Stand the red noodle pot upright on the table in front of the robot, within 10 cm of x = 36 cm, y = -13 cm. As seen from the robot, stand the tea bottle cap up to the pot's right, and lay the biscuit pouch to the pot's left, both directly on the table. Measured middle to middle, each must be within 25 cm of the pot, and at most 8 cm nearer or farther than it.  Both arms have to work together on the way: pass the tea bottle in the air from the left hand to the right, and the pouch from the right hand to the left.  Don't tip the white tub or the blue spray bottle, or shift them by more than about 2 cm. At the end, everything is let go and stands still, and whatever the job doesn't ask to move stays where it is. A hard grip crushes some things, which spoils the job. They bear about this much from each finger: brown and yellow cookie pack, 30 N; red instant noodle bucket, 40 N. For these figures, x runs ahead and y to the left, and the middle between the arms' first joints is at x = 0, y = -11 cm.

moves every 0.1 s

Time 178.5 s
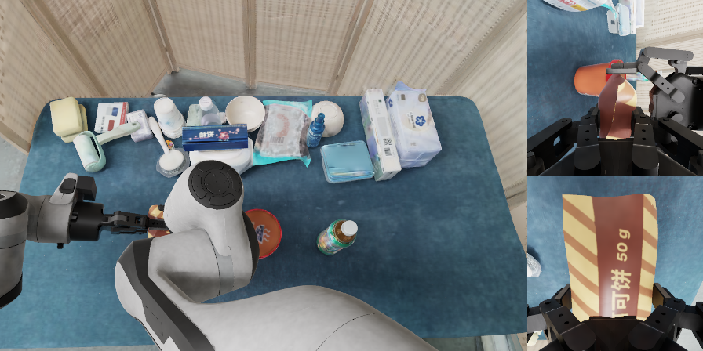C569 R453670281462593500501500400085e542549209 L450664280593537502537407498030e428549211

hold
hold
hold
hold
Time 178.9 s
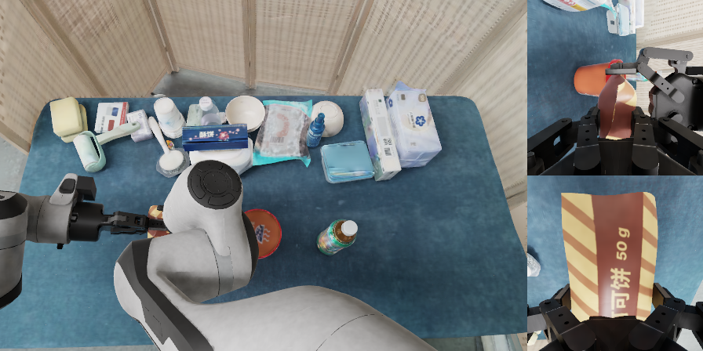C569 R453670280462593500501500400085e542549209 L450664280593537503537407498030e428548211

hold
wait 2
R506487501
R512474501
R513471501
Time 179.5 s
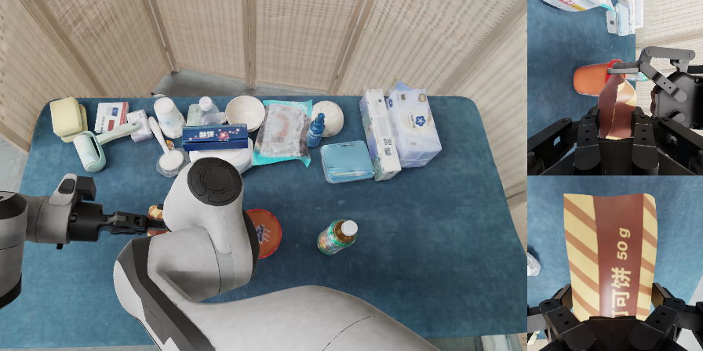C569 R453668281462593499502500400085e543549208 L449663280593537503537407498030e428549211

R518461500 L499516500
R520456499 L499531500498500500500
R519462497 L499536500
R521460496 L499547502
